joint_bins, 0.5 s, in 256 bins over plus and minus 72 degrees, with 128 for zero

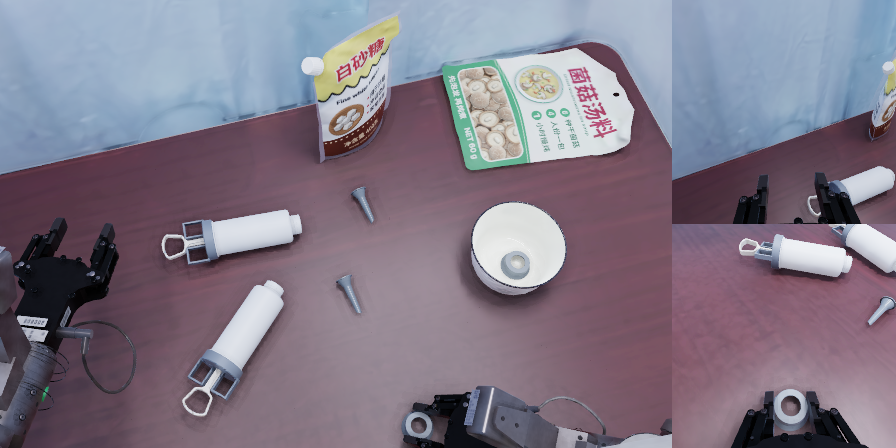R joints -45 35 -17 -128 -4 14 21, 210 -45 18, 46 69 -56, 83 -56 0, 30. L joints 25 42 -9 -124 -39 21 -8, 463 261 193, 89 -37 -26, -39 -92 0, 44. Camera 105 85 846, 42 -11 -90, -26 -97 0

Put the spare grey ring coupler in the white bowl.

123 132 145 122 142 123 131 0 128 128 128 128 128 128 128 164
